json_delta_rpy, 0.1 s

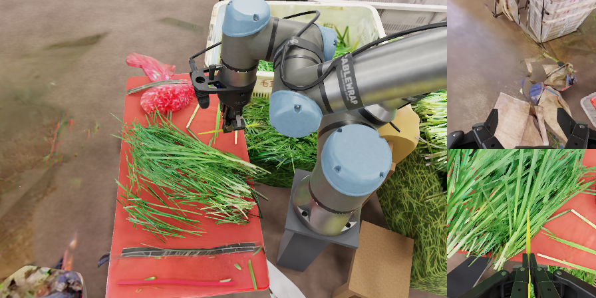R 267 -465 504, 11 3 -99, 52 -85 3, 5. L 369 411 854, 49 -1 -87, -2 -100 -1, 87. Camera 150 -2 1120, 15 -54 -83, -96 -27 1

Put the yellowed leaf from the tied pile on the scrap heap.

{"right": {"position": {"x": -14.8, "y": -24.0, "z": -1.4}, "rotation": {"roll": -0.2, "pitch": 0.9, "yaw": 0.0}, "grip": 0.00}}
